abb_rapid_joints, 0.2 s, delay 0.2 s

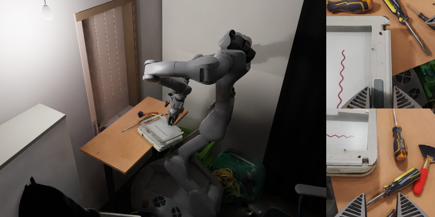R joints -105 -62 -7 -123 19 -41 33, 399 -217 93, 35 40 -84, 84 -53 9, 45. L joints -3 10 134 -117 -136 -7 55, 326 -69 81, 27 -15 -95, -53 -85 -2, 31. Camera -235 1462 1308, 31 -77 -56, -93 -37 0
T_ROB_R: MoveAbsJ [-105.3,-62.2,-7.1,-123.3,18.8,-41.4,32.8], vmax, fine, tool0;
T_ROB_R: g_MoveTo 44.6;
T_ROB_L: MoveAbsJ [-2.5,9.7,133.5,-117.3,-135.8,-6.9,55.4], vmax, fine, tool0;
T_ROB_L: g_MoveTo 31.3;

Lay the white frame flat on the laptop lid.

T_ROB_R: g_MoveTo 46.0;
T_ROB_L: MoveAbsJ [-4.5,5.7,137.2,-116.2,-138.5,-10.5,51.9], vmax, fine, tool0;
T_ROB_L: g_MoveTo 0.0;
